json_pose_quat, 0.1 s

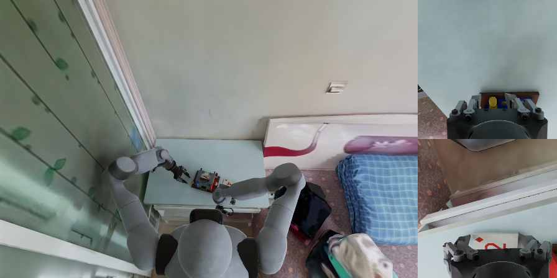R 373 -84 11, 26 -7 -96, 26 97 0, 89. L 491 156 38, -14 -52 -84, 97 -26 0, 44. Camera -103 -24 1396, 56 3 -83, 3 -100 -2
{"right": {"position": [0.373, -0.084, 0.011], "rotation": [0.135, 0.128, 0.982, -0.018], "gripper": 0.089}, "left": {"position": [0.491, 0.156, 0.038], "rotation": [0.170, 0.762, 0.585, -0.221], "gripper": 0.044}}

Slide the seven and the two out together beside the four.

{"right": {"position": [0.368, -0.088, 0.038], "rotation": [0.134, 0.128, 0.982, -0.017], "gripper": 0.090}, "left": {"position": [0.491, 0.155, 0.038], "rotation": [0.169, 0.762, 0.584, -0.222]}}
